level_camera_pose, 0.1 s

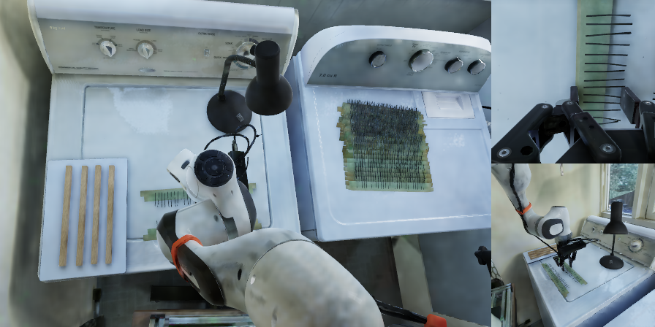R 55 857 134, 0 100 2, 11 2 -99, 48. Camera 875, 20 95 26, 98 -21 0
R514714284500600502511502401048

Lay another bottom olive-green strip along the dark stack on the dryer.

R514715283500600501511501401038
